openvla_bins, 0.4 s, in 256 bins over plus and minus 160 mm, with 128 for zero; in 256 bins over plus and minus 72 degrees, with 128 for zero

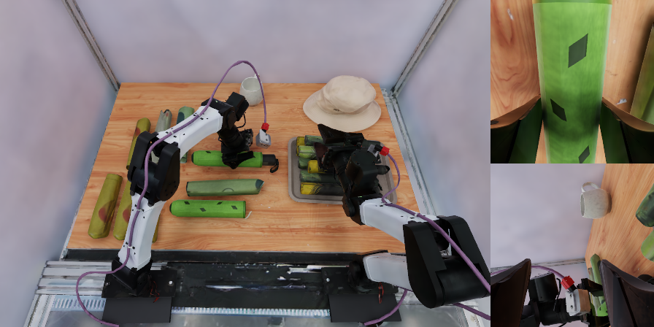R 226 -79 828, -11 -78 62, 4 62 78, 69. L -34 -15 956, 36 50 79, 2 84 -54, 53. Camera 859, -2 -51 -86

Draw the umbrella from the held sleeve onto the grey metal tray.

80 132 126 128 130 130 203 138 118 67 135 124 117 69
